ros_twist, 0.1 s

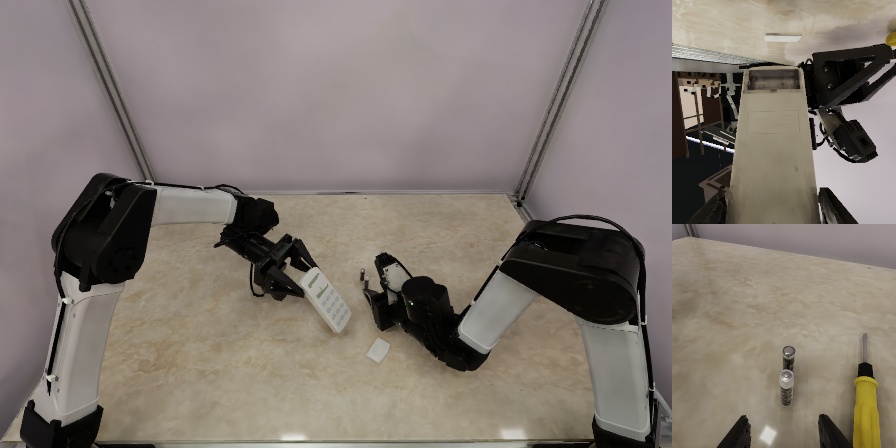R 331 -76 38, 82 47 -33, 50 -87 0, 40. L 277 66 128, -48 -84 -24, 87 -50 0, 53. Camera -166 7 644, 77 0 -64, 0 -100 -1

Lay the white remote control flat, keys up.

right_twist: {linear: {x: -0.129, y: 0.000, z: 0.088}, angular: {x: 0.15, y: -0.10, z: 0.60}}
right_gripper: {position: 0.042}
left_twist: {linear: {x: 0.000, y: 0.000, z: 0.000}, angular: {x: 0.00, y: 0.00, z: 0.00}}
left_gripper: {position: 0.012}
